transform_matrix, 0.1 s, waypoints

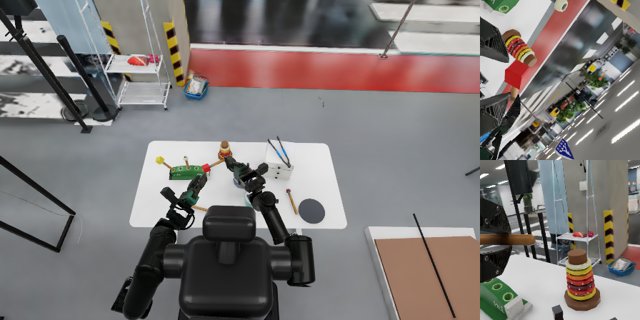R 578 39 219, 75 59 -31, -32 -9 -94, 14. L 457 151 245, 94 -33 -12, -15 -70 70, 43. Camera -169 -22 1339, 55 -1 -83, 1 -100 2
right matrix: 0.579 -0.321 0.749 0.578 -0.806 -0.087 0.586 0.039 -0.122 -0.943 -0.309 0.219; gripper: 0.014
left matrix: 0.315 -0.152 0.937 0.457 0.633 -0.702 -0.327 0.151 0.707 0.696 -0.125 0.245; gripper: 0.043

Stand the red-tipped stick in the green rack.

right matrix: 0.563 -0.434 0.703 0.567 -0.784 -0.011 0.621 0.055 -0.262 -0.901 -0.347 0.215; gripper: 0.000
left matrix: 0.315 -0.153 0.937 0.457 0.634 -0.701 -0.327 0.152 0.707 0.697 -0.124 0.246; gripper: 0.042
